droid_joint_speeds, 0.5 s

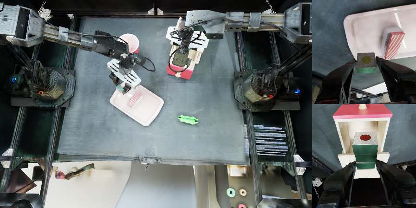R joints -13 2 12 -15 77 -81, 138 -133 165, 25 -7 -97, 29 96 1, 37. L joints 5 12 20 -12 69 -42, -17 138 69, -21 16 -96, -63 -78 1, 38. Camera -318 -24 836, 29 1 -96, 2 -100 -1

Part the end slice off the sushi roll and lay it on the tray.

[-0.02, 0.00, 0.10, -0.01, -0.12, -0.01, 0.62, 0.01, 0.08, 0.02, -0.01, -0.10, 0.03, 0.62]
